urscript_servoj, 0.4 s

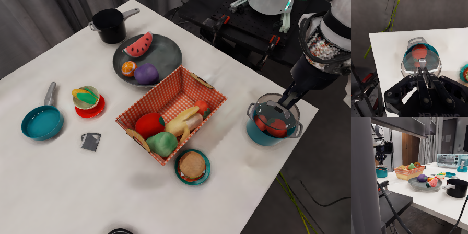R joints 19 14 4 -137 -1 153 125, 463 204 134, 1 2 -100, 98 -19 0, 11. Camera 811 119 550, -37 -26 -89, -56 83 0
servoj([0.3378, 0.2426, 0.0698, -2.3979, -0.0125, 2.6628, 2.1770])
rq_move(223)

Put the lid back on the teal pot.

servoj([0.3726, 0.2873, 0.0549, -2.3448, -0.0482, 2.6337, 2.2611])
rq_move(254)
